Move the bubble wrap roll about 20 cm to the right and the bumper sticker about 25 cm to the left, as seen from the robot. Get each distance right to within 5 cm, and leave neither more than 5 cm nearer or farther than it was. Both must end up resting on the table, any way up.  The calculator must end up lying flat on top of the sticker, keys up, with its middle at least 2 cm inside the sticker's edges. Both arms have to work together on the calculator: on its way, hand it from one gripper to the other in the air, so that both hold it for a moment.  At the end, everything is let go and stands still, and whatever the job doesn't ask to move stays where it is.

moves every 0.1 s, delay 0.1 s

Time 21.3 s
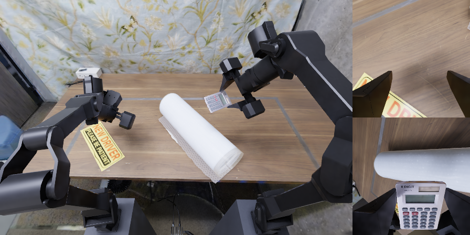C547 R537593356461585536538550423052 L439628371507578562591520464067

L573470504508519507500
L577469498508520505500
L576468490509520505500
L575468483509519504500
L572468476509519503500
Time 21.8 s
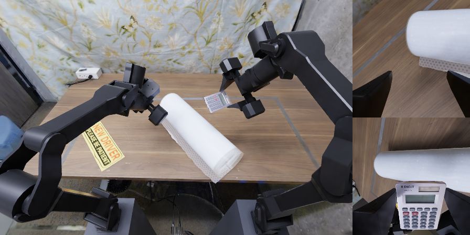C547 R537593356461585536538550422052 L476612371522570568571536440067

L568469470509518501500
L562470466509517501500
L555471464508515500500
L547474463507514499500
L539477464506512499500
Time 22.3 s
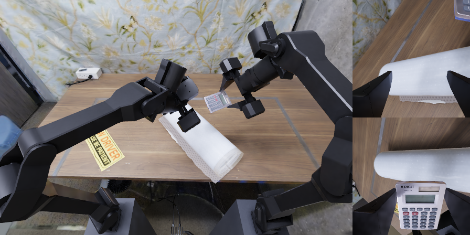C547 R537593356461585536538550422052 L508597355542560569550548428067

L532480468505510499500
L524484474504508499500
L516489480502506499500
L509494488501504499500
L504497495
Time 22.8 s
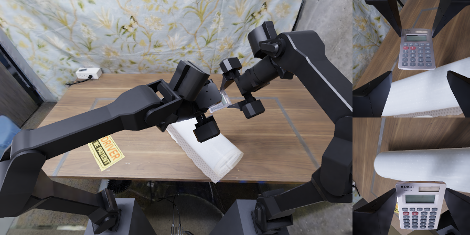C547 R537593356461585536538550423052 L521589342553554566540552425067

hold
hold
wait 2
L501501502500500500519
L502502504500500501519
L505503506500500500507
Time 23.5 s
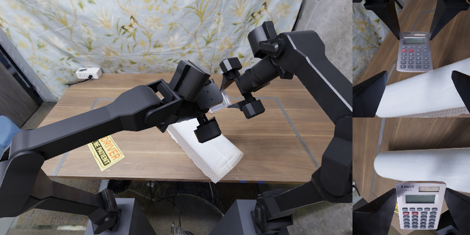C547 R537593356461585536538550423052 L522588342554553565540552425083

L506505508
L505505507
L505505506
L505505505
L505504505501500501500
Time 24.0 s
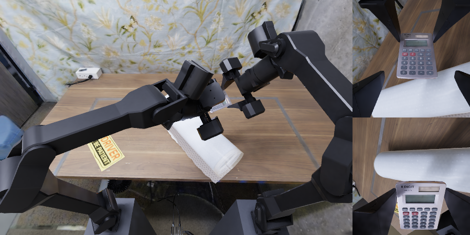C547 R537593356461585536538550423052 L524590345554553565540552425086

L504503505
L503502505
L503502504
L503503504
L503502503
